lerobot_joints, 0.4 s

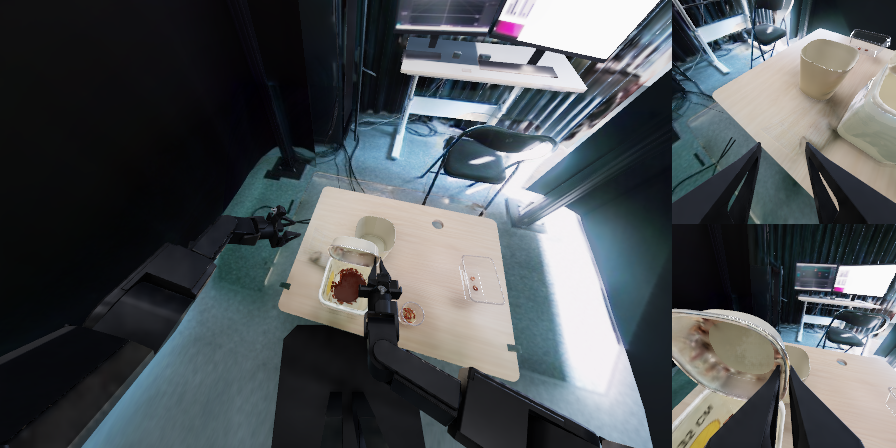R joints 7 12 60 -90 -20 -63 -19, 411 -79 246, 99 -9 -9, -8 -99 7, 9. L joints 26 -25 -28 46 -3 -54 11, 567 181 156, 35 -74 -57, -90 -43 0, 51. Torso joints 20. Base. Camera 219 27 775, 51 1 -86, 0 -100 -2
{"right_j1.pos": 7.3, "right_j2.pos": 12.4, "right_j3.pos": 59.8, "right_j4.pos": -90.0, "right_j5.pos": -20.3, "right_j6.pos": -63.5, "right_j7.pos": -19.5, "right_grip.pos": 9, "left_j1.pos": 25.5, "left_j2.pos": -24.5, "left_j3.pos": -28.3, "left_j4.pos": 46.5, "left_j5.pos": -3.4, "left_j6.pos": -54.0, "left_j7.pos": 10.7, "left_grip.pos": 51, "t1.pos": 20.0, "forward.pos": 0.0, "left.pos": 0.0, "turn_left.pos": 0.0}

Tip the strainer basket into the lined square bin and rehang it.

{"right_j1.pos": 1.0, "right_j2.pos": 16.6, "right_j3.pos": 61.4, "right_j4.pos": -98.6, "right_j5.pos": -18.2, "right_j6.pos": -64.7, "right_j7.pos": 7.3, "right_grip.pos": 0, "left_j1.pos": 25.5, "left_j2.pos": -24.5, "left_j3.pos": -28.2, "left_j4.pos": 46.5, "left_j5.pos": -3.4, "left_j6.pos": -54.0, "left_j7.pos": 10.7, "left_grip.pos": 51, "t1.pos": 20.0, "forward.pos": 0.0, "left.pos": 0.0, "turn_left.pos": 0.0}
